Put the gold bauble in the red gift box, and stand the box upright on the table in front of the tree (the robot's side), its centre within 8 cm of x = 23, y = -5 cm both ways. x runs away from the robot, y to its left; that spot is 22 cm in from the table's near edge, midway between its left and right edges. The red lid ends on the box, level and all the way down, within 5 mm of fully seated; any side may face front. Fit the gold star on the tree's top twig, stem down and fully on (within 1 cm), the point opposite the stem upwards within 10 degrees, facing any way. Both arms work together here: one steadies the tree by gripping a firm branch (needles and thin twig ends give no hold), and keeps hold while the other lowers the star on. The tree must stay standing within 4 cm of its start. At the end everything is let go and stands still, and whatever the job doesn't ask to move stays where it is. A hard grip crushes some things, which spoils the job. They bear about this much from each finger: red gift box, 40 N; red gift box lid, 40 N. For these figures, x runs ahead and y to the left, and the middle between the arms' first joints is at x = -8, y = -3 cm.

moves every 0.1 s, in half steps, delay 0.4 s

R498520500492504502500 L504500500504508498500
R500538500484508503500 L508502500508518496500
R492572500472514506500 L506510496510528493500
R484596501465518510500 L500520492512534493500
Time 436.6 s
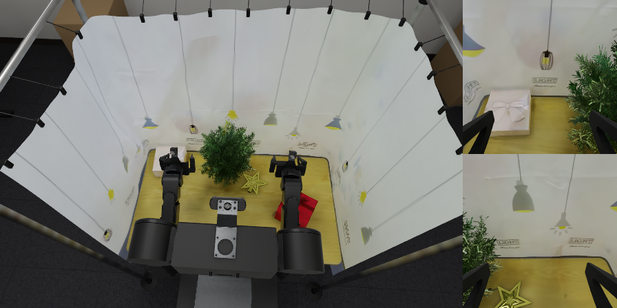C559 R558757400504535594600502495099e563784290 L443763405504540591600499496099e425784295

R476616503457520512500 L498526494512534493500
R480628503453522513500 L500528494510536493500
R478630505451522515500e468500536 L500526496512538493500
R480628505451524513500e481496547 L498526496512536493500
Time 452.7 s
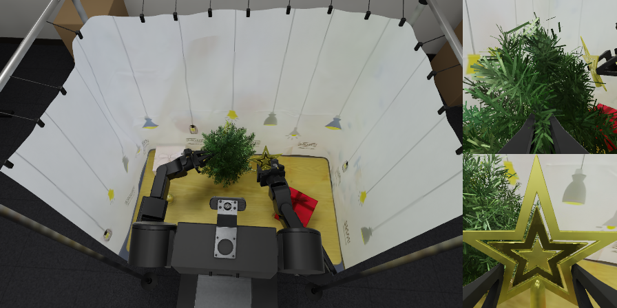C559 R535760395476529592597504524069e589774292 L479766410591482536537500407012e408772324

R486472497510492499500
R494480496506496500500
R498492496
R498492494
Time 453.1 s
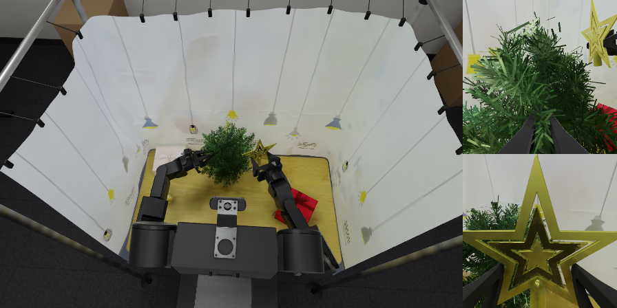C559 R528746396461511592592502539069e591773297 L479766410591482536537500407012e408772324

R498492494
R498492494
R498492496
R500494496
R500496498
hold
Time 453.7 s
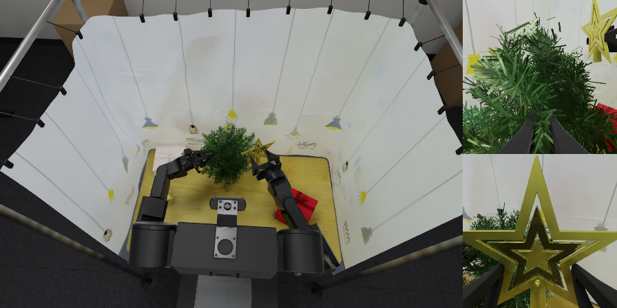C559 R526744396459508591591501541069e592772298 L479766410591482536537500407012e408772324

hold
hold
hold
R490482507504494502500
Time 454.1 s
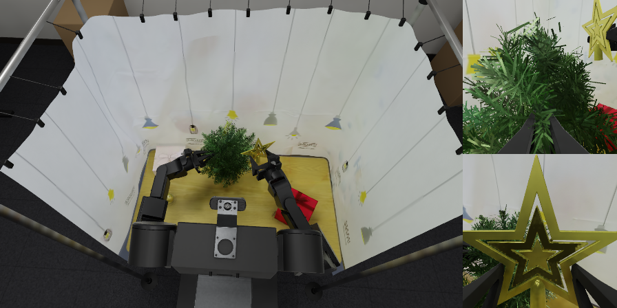C559 R526743395459508591591501541069e592772299 L479766410591482536537500407012e408772324

R481462515506490504500
R470432528510484503500
R458416536510478507500
R445414549512478507500
R435426562510480507500
R418462571502486508500
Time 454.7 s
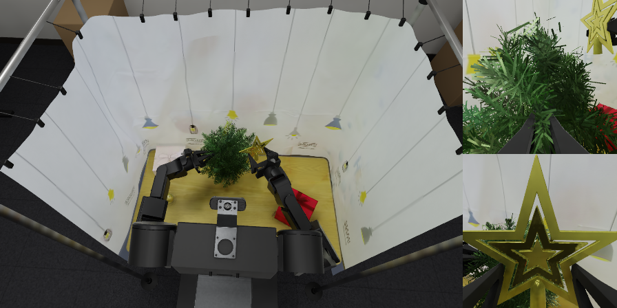C559 R522736397452504587587501548069e592770306 L479766410591482536537500407012e408772324

R414490577
R426514564
R441518549
R464514538
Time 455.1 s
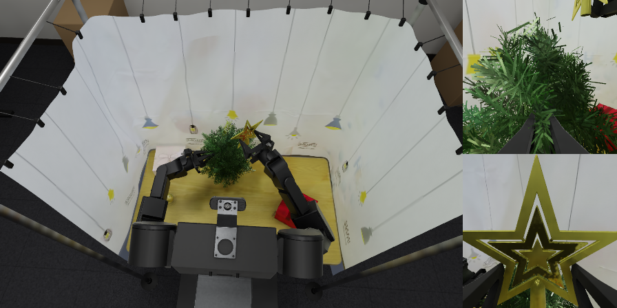C559 R510719406439494579579499561069e587766323 L479766410591482536537500407012e408772324

R470510530
R477508521
R481506517
R489504513
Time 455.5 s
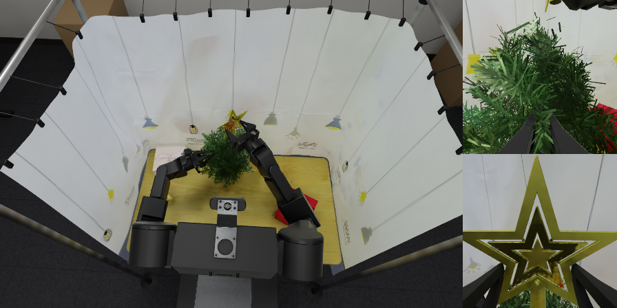C559 R500720415439495579579500561069e578766334 L479766410591482536537500407012e408772324

R490504509
R494504506
R494502506
R494504506
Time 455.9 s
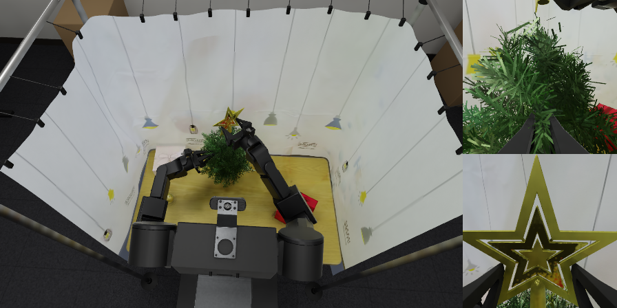C559 R496721418439495579579500561069e575765336 L479766410591482536537500407012e408772324

R494504506
R494502504
R498500502
hold
hold
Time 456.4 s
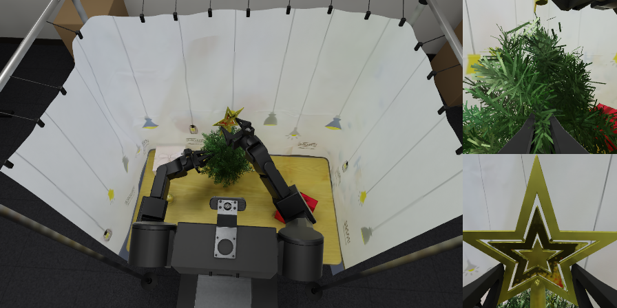C559 R496721418439495579579501561069e574765337 L479766410591482536537500407012e408772324

hold
R494508506
R491516511
R492524506
R496526502
R500528500
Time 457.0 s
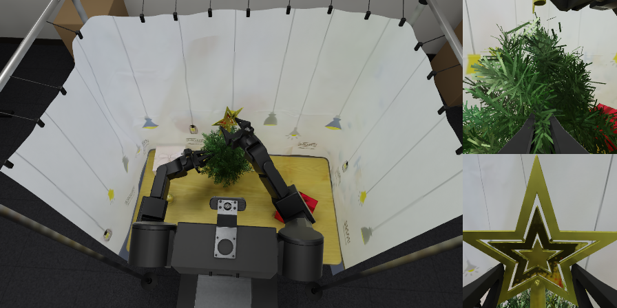C559 R496721419440495580580501560069e573765337 L479766410591482536537500407012e408772324

R500534498
R502538498
R502534498
R504532498
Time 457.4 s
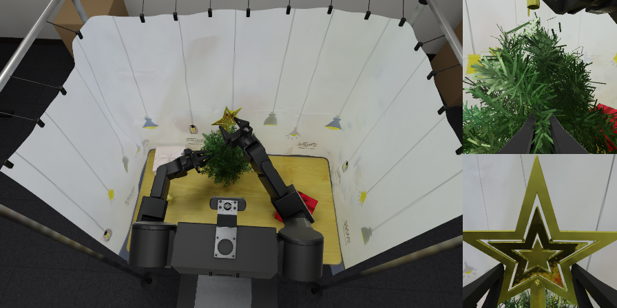C559 R494723420440493579580500561069e573766336 L479766410591482536537500407012e408772324

R504532498
R504524498
R504518500
R504512498
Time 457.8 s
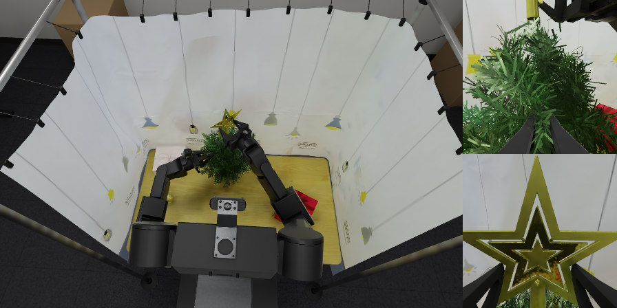C559 R494727420439494579579501561069e572767335 L479766410591482536537500407012e408772324

R504514498
R504512498
R504512498
R502510498
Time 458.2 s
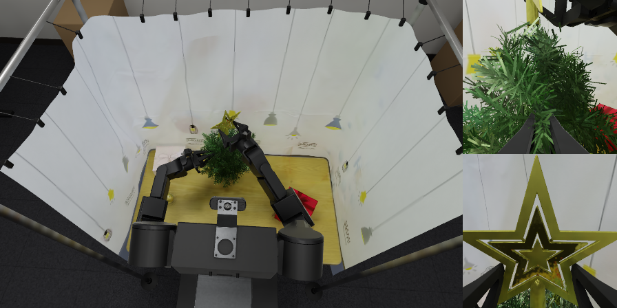C559 R494729420439494579579501561069e572767334 L479766410591482536537500407012e408772324

R502510498
R502508498
R502506500
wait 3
R500508500
R500518500
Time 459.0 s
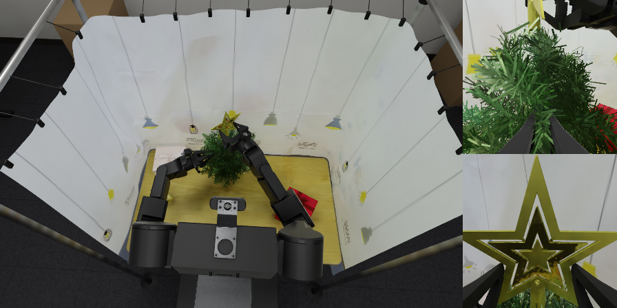C559 R494730420439495579579501561069e573768333 L479766410591482536537500407012e408772324

R500526500
R500532500
R498526498
R498518498
R498508498500498500524
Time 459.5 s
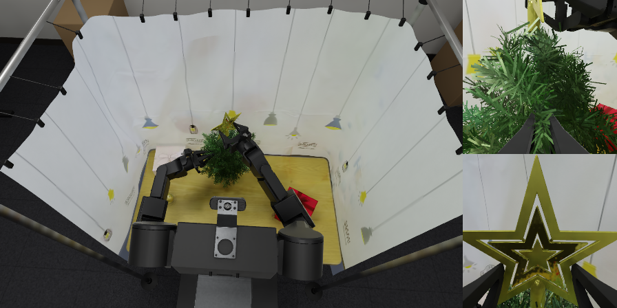C559 R494732420439494579579501561069e573768333 L479766410591482536537500407012e408772324

R498504498500498500524
R502504502500500500516
R504502504
R504502502
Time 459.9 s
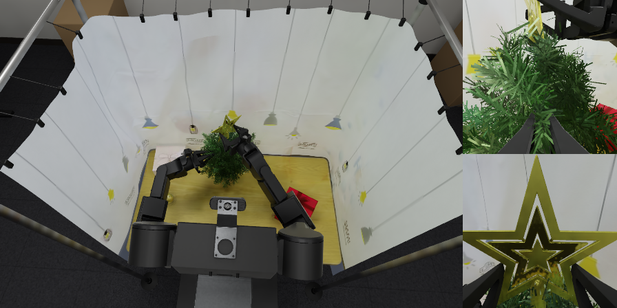C559 R494735420439495579579501561072e573769331 L479766410591482536537500407012e408772324

hold
hold
hold
hold
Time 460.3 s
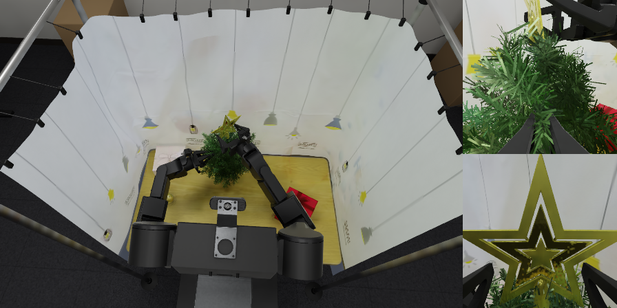C559 R493736420438495579579500562091e573769331 L479766410591482536537500407012e408772324

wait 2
R513496485 L498500500500500500534
R524494469 L500500500500500500534
R547492443498504500500 L498500500500500500524
R560484428498506500500 L498500500500500500506
R587494415486522497500 L478500493
R611508416473540491500 L459500484
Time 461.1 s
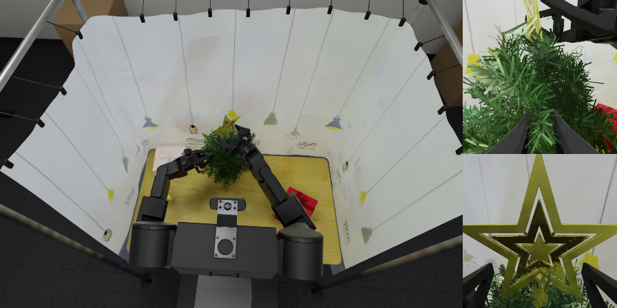C559 R496738418439496579579500561091e576770328 L479766410592482536537500407040e408772324

R613508409473544490506 L420504472498496502500
R611506412471544490506 L392512460496494506500
R608514422472546494507 L389534450487482523512
R600524430474548495500e480522433 L399542450478472533512
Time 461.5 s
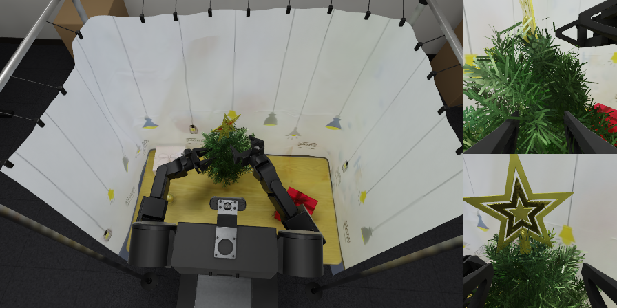C559 R515743405456513589590504544091e583772314 L478766409592482535535500406046e406771322

R587546443470550504500e456530438 L420544440476472537518
R576558456471554512500 L431540446476472537513
R558568469473554516500 L437532450478472535518
R555580477473554520500 L439532449478472535513
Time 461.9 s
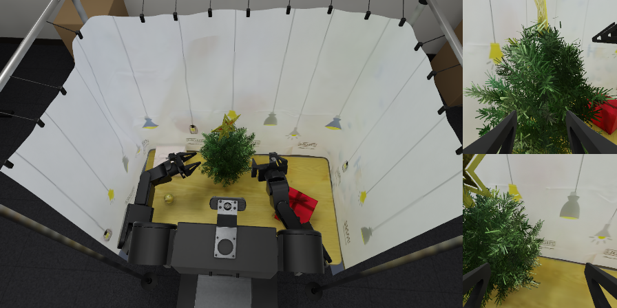C559 R540750389493539592600500508099e584776299 L457771402588498547547496412056e395768310

R555596481471556520500 L443540447474472534517
R555600483471556520500 L445544451472472532511
R551600483469556520500e393522492 L447550453468472530508
R553600483469558520500e390518504 L449556457466470528500
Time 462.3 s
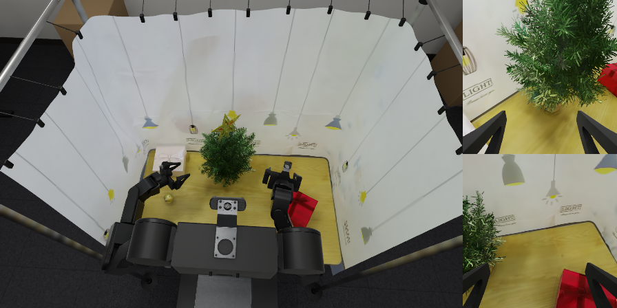C559 R554760382520554582596506472099e575780291 L445781395574528562565495424076e387765294

R547600481471558524500 L454566459465470524505
R551592485471554518500 L460572458463470520500
R538566496479540515500 L466580458461468518505
R522552499485528513500e446500531 L468580460461468516500
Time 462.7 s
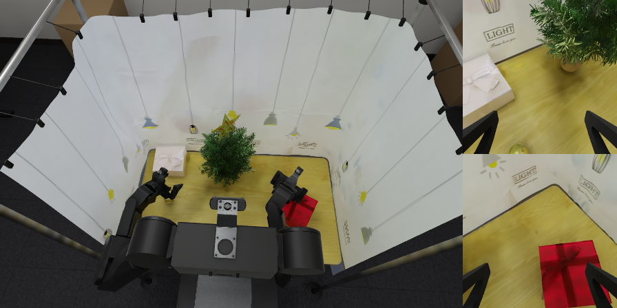C559 R568781376543573553572508431099e559785289 L430794387545562564583497445092e387764282

R508534500490518509500e445500521 L478568465469476512500
R498526498494516508500 L485554475476482509500
R498510504496508504500 L487536483484488507500
R496502506 L496524492490492503500
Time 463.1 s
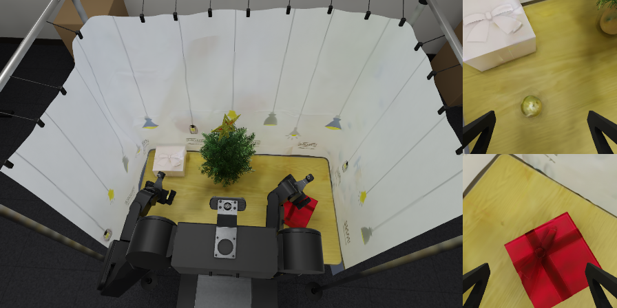C559 R578795373549583527548500412099e548786293 L420808380519583552594499467097e390766279

R492498506 L498512498496494502500
R492498506 L502506502
R492498506 L504504500
R492498506
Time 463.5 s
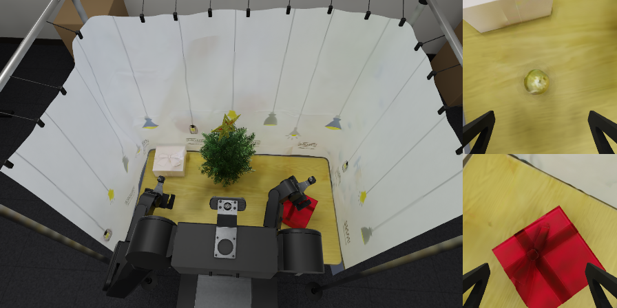C559 R579798372548585521542499409099e544786295 L417817376510590542597500476098e393768279

R492500504
R494500502
hold
hold
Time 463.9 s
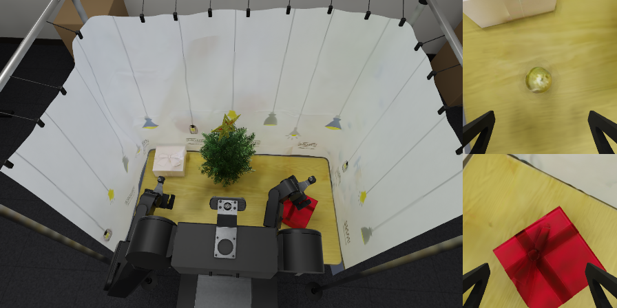C559 R579798373547586521541499409099e543786295 L417817376509590542597501477098e393769279

hold
hold
hold
R502510500500506502494 L500518508500500500496
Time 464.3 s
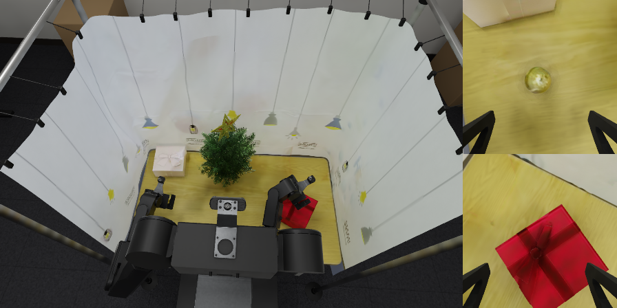C559 R578798373547586521541499409099e542785296 L417817376509590542597500477098e394769280

R504518502500514504494 L501536514
R504532504498522506489 L501568524498500498489
R504542506496528508489 L502588530496502498489
R504550506495532512489 L499588526494500500489
R504552506495532512489e475490546 L499574520494498500495
R502552504494520508489e490494529 L503556512
R494554502496510508489 L503544510
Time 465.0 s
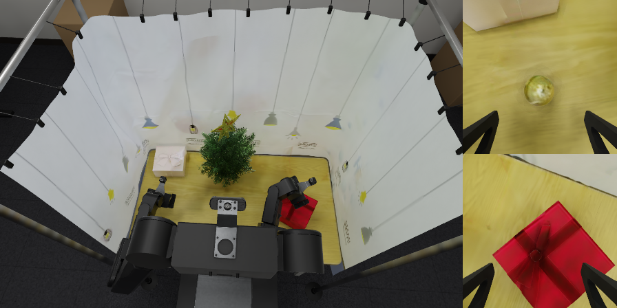C559 R579803373546588514527501404084e539785300 L418828381510589544597501477084e396771284

R500544498496504502489 L502530508
R504534496496500500489 L502524506
R502524498500498500489e530504492 L502512502
R504520496500500500489e531504490 L500504500
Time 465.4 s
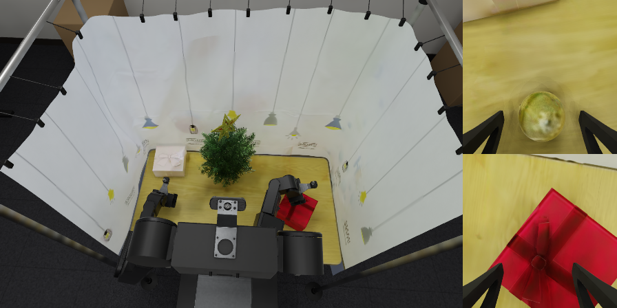C559 R580812375542590505510501401067e536783306 L418839385509590542597500478078e399773291

R516512495498498494490
R514514491498500498495
R508512492
R510506491
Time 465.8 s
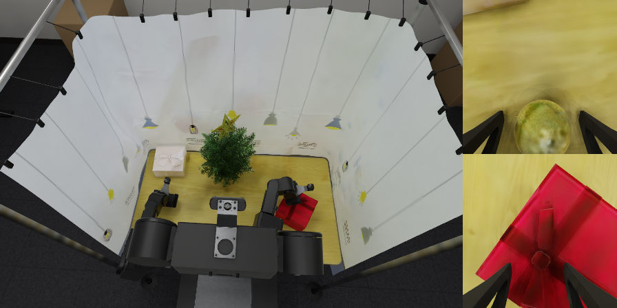C559 R578817376541591505510501401049e538783307 L418842386509590542598500478078e400774293

R510504491
R510504493
R510504493
R508504496
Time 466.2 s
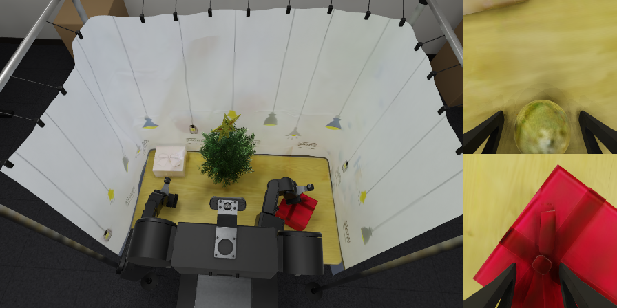C559 R578818375541591505510501400044e539784306 L418842386509590542598500478078e400774293

R504502498
hold
hold
hold
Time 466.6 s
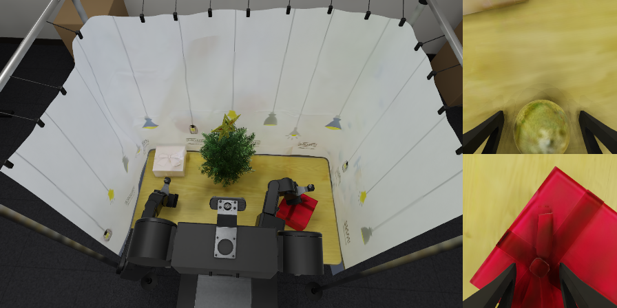C559 R579819375541591504510500400044e540784306 L418842386509590542597500478078e400774293

R500500498500500500493 L500500500500500500493
R500500498500500498493 L500500500500500500493
R500500500500498500486 L500500500500500500486
R498500500500498500486 L498500500500500500486
R500500500500500500486 L500500500500500500486
R500500500500500500486 L500500500500500500486
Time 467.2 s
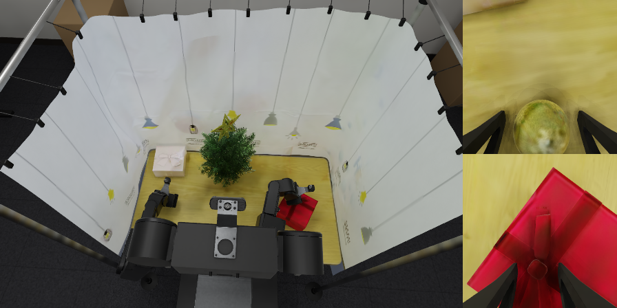C559 R580819374542591504509500400037e540784306 L418842386510590542597500478071e400774293

R500500500500500500486 L500500500500500500486
R500500500500500500487 L498500500500500500486
R500500500500500500493 L500500500500500500493
R500500500500500500493 L500500500500500500493
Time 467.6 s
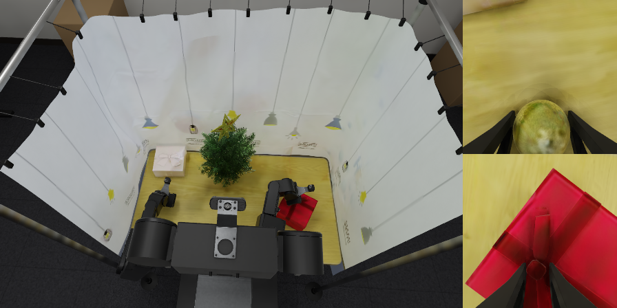C559 R580819374542591504510500401023e540784306 L418842386510590542597500477052e400774293

R492500498500494500493 L500486498500500500493
R482500497500488500490 L498470496
R467500492500478500490 L502444494
R455500489500472502490e517508455 L501424490
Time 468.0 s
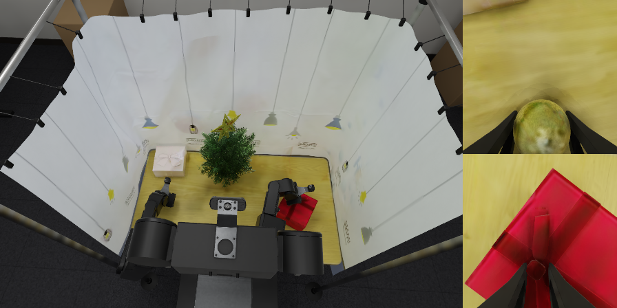C559 R580819374542591504510500401022e540784305 L418842386510590542597500477049e400774293

R443500483500464502490e525508444 L511420477
R441498485500456498490 L524420471
R435498482500456500490 L548424465
R431498484500456502490 L560428463
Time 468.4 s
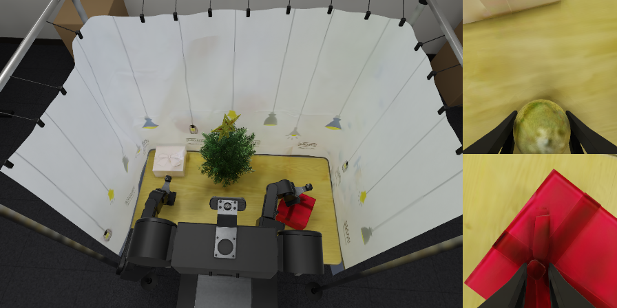C559 R574819373541591510523500403022e541785300 L420834386510591540597499477049e399774291

R433498484502456502490e533500452 L572438460504504496490
R435498484502456502490e542498458 L578444456504508496490
R437498482500454498489 L579452453504514498490
R431498480500456502493 L585460453502518498490
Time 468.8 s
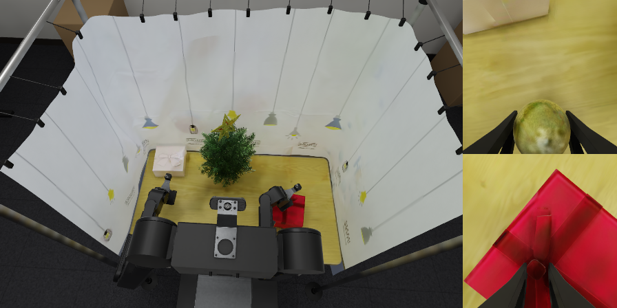C559 R564819371537591520549499413022e544786290 L424822381508591540597501478049e399773286

R429498482500454502493 L585468453502520498490
R435498482500454500493 L584470455502522496490
R435498480500456500490 L566478458500518498490e501500490
R433498480500456502490 L552484467500514498490e500498494
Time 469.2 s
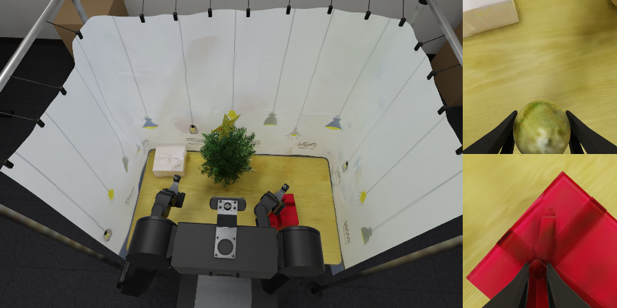C559 R552819369529590531574500433018e551786282 L437812374511591540596501472049e403775281

R431498478500454502490e533494490 L537488474500512500490
R435498478500456500490 L525490479500508500490
R433498478500454500490 L519492481
R431498478500454502490 L517494483500504500490
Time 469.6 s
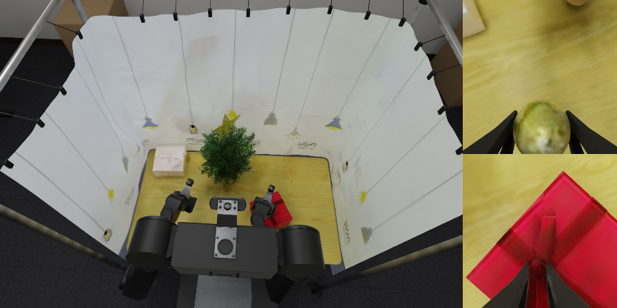C559 R537819365515591539593500464018e556785277 L453807367518590539591499459049e405776280

R433498476500456500490 L513498485e490494499
R434498474500456500490 L509498487e488494499
R437498478498458502490 L503498490
R447498483500464500490 L496496494
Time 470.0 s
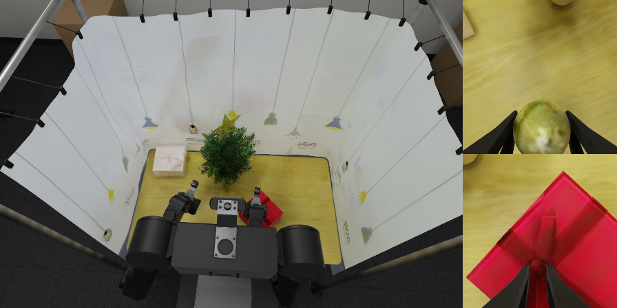C559 R524819362502591542600500496018e562784276 L455805365518590539589501455049e405776281

R459498490500472500490 L496496494
R467498492500480500490 L496496494
R480498499502486500490 L496498494e482490503
R484498501502490500490 L498502494e480490505
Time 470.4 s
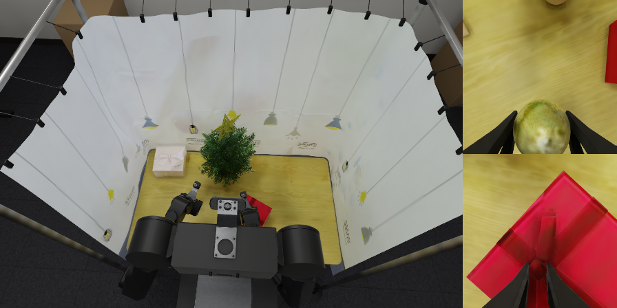C559 R512819357490591541597500524018e566783277 L457805364519591538589500455049e405776281

R492498504502494498490 L502502494
R496498506
R500498508
R500498508
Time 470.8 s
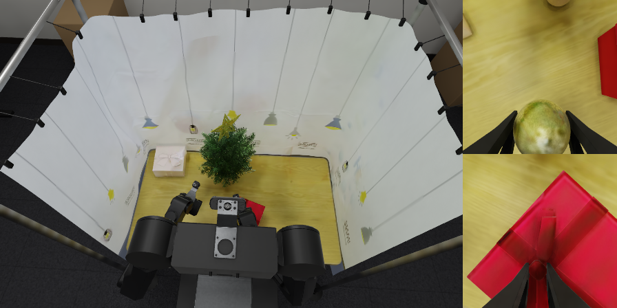C559 R507819355485591539594501535018e567783279 L456805364519591538589501455049e404775281

R500498508
R502498506
R502498504
hold
hold
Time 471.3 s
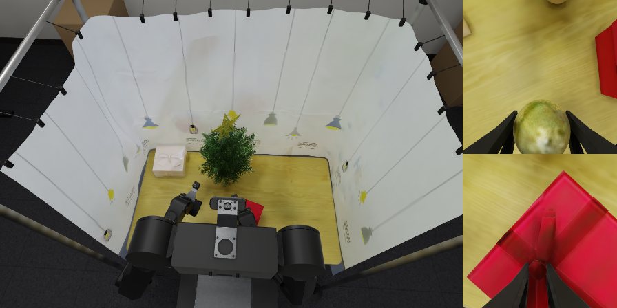C559 R507819355485591539593501536018e568783280 L457805364519591538589501455049e402775282

R500500502500500500527
R500500502500500500527
R502500500500500500520
hold
hold
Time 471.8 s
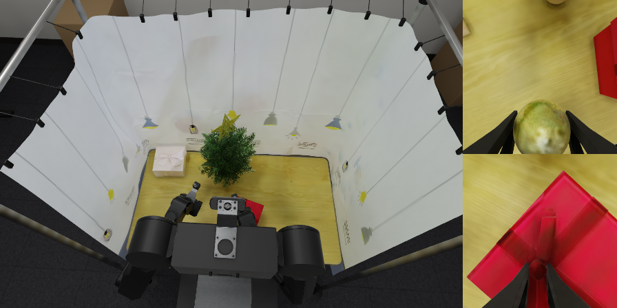C559 R507818355485591539593500536023e568783280 L457805363519590538589500455049e402775282

hold
hold
R501500486500512502500
R503498474500524500500
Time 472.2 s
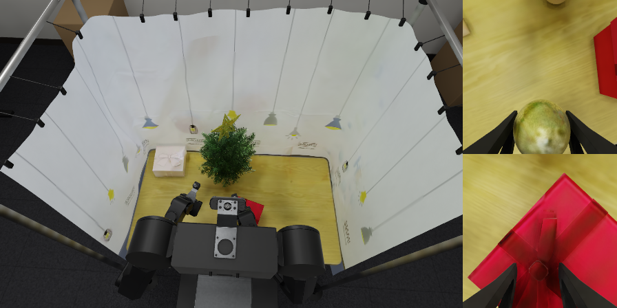C559 R507818355485591539593500537043e567783279 L457805363519590538589500455049e402775282

R494502466498534502500
R484502473496540506500
R485502481498534506500
R489504487498526504500
R495506490498518500500
R494504492498512502500
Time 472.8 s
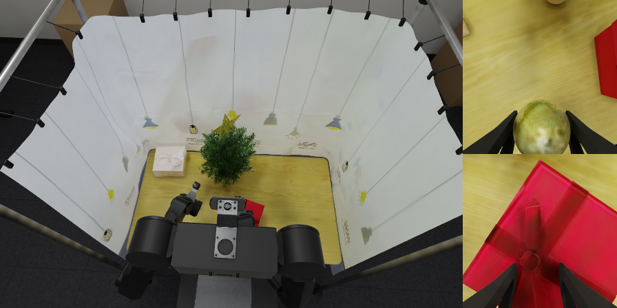C559 R510819351496591542599498514043e562783273 L457805363519590538589500455049e402775282

R492504494498506502500
R492504494
R492502496
R492504496
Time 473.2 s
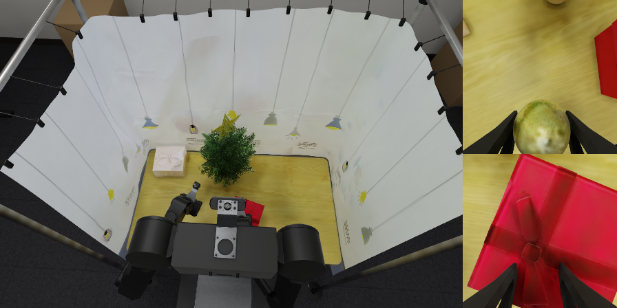C559 R509819350501590543600499501043e555784269 L457805363519590538589500455049e402775282

R492502496
R494502496
R498502496
R498502496
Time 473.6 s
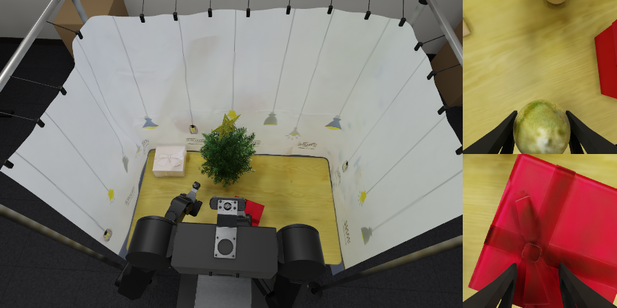C559 R509819350501590543600499500043e554784268 L457805363519590538589500455049e402775282

R500502498
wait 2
R500502498500500500493
R500502498500500500493
R500502498498500500486
R502502500500500500486
R502502500500500500486
